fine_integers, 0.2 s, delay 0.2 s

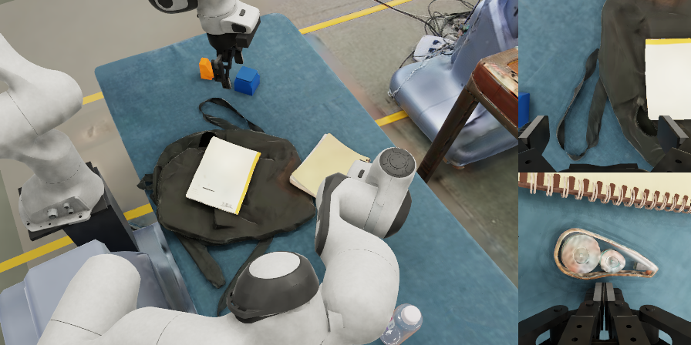R 692 -158 21, 19 15 -97, 81 53 24, 2. L 482 240 252, 11 -8 -99, -71 -71 -2, 85. Camera 172 -516 1048, 25 48 -84, 89 -45 0
69230,-15822,2139,14354,26686,3436,156,48190,24029,25184,28681,-11910,2076,8455

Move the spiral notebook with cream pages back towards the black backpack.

67727,-14658,2238,14341,26381,3402,1,47399,24587,25711,29037,-11318,2245,8474
